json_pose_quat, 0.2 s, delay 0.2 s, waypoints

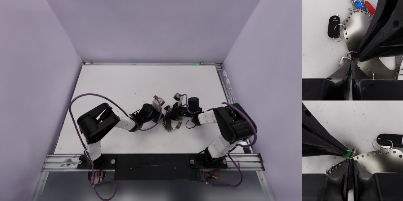R 275 -99 33, 33 85 -41, 71 -51 -49, 2. L 275 -66 37, 52 -74 -43, -71 -65 27, 3. Camera -110 11 854, 52 -1 -86, -1 -100 0
{"right": {"position": [0.275, -0.099, 0.033], "rotation": [0.418, -0.799, -0.263, -0.343], "gripper": 0.002}, "left": {"position": [0.275, -0.066, 0.037], "rotation": [0.315, 0.802, -0.273, 0.429], "gripper": 0.003}}

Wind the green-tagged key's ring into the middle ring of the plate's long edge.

{"right": {"rotation": [0.419, -0.799, -0.263, -0.343], "gripper": 0.000}, "left": {"position": [0.277, -0.067, 0.035], "rotation": [0.308, 0.804, -0.275, 0.428], "gripper": 0.000}}
